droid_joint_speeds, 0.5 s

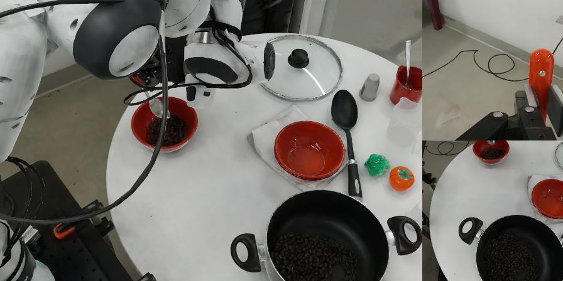R joints -7 35 17 -117 53 109 33, 445 273 213, -43 79 -44, 88 47 -1, 15. Camera 68 -480 1072, 36 46 -81, 79 -62 0

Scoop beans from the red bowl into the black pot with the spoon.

[-0.05, 0.34, -0.04, 0.21, 0.00, -0.10, -0.13, 1.00]
